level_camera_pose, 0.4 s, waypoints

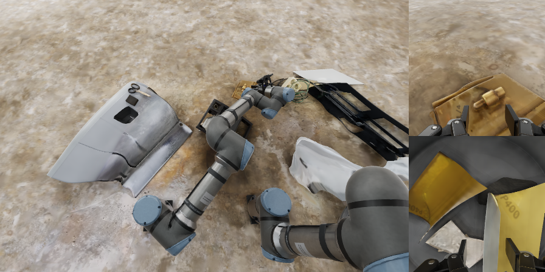R 771 981 -32, 0 100 0, 77 0 -64, 53. L 295 981 881, -49 57 66, 80 0 59, 50. Camera 1047, 0 88 47, 100 0 0
R693745242500600500577500436053 L574745470451557566580500559050

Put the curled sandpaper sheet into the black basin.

R693739242500600500576500435064 L574745470452557566581500559050
